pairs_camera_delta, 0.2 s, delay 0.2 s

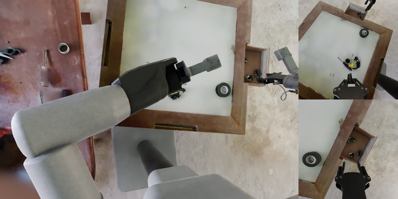R 573 -112 881, -11 -21 97, 94 -35 3, 49. L 105 -80 733, 14 -8 99, 38 93 2, 0. Camera 849, 17 -5 -98

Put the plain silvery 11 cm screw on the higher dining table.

R: position x=+0 y=+0 z=+0 rotation rx=+0.0 ry=+0.0 rz=-0.1 grip=+1 | L: position x=+17 y=-7 z=+15 rotation rx=-0.1 ry=+0.9 rz=+4.7
